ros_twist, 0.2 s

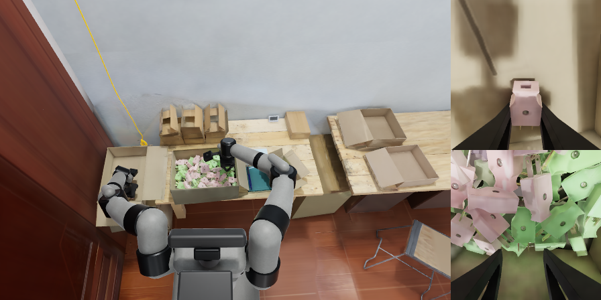R 477 -62 87, -14 -2 -99, 99 8 -14, 42. L 397 435 -66, 0 0 -100, -20 -98 0, 27. Camera -163 -34 1239, 54 -2 -84, -2 -100 1

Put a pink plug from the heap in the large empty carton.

right_twist: {linear: {x: 0.001, y: -0.012, z: -0.009}, angular: {x: 0.00, y: -0.01, z: 0.03}}
right_gripper: {position: 0.042}
left_twist: {linear: {x: -0.003, y: -0.001, z: -0.003}, angular: {x: 0.00, y: -0.01, z: 0.03}}
left_gripper: {position: 0.039}
